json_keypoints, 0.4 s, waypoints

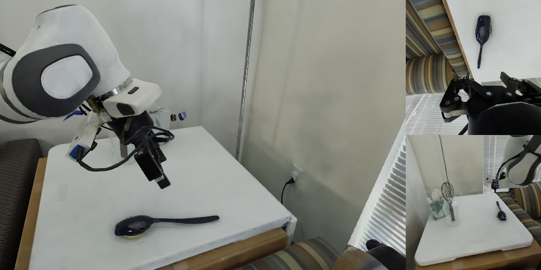R 658 -55 154, 32 -31 -90, 71 71 0, 88. Camera 310 -354 477, 77 46 -44, 54 -84 6
{"arm": {"points": [620.1, -17.7, 261.8, 619.9, -92.9, 153.8, 696.0, -16.3, 154.3]}}

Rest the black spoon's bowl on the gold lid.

{"done": true}
